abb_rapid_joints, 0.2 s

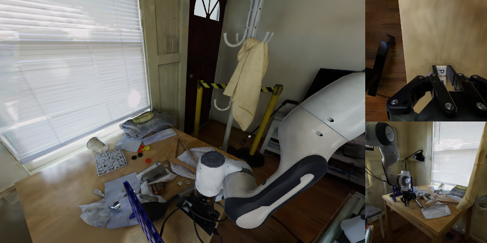R joints 53 37 -1 -114 0 150 121, 372 477 14, 0 0 -100, 93 38 0, 25. Camera 171 703 659, 73 -44 -52, -50 -87 3
MoveAbsJ [53.0,36.8,-1.3,-113.8,-0.3,150.3,121.0], vmax, fine, tool0;
g_MoveTo 24.9;

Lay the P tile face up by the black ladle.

MoveAbsJ [53.0,36.2,-1.3,-114.2,-0.3,150.1,121.0], vmax, fine, tool0;
g_MoveTo 30.7;
